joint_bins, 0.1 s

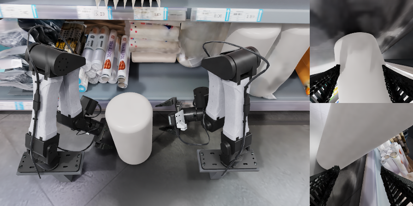R joints 25 117 8 79 -56 -74, 175 -74 25, 8 95 -30, 69 17 70, 94. L joints -25 125 14 45 46 -99, 142 102 -76, -6 -78 -62, 91 -31 29, 94. Camera -252 -15 721, 58 -5 -81, -3 -100 4

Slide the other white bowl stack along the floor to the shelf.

128 128 128 128 128 128 255 136 124 124 121 132 146 255
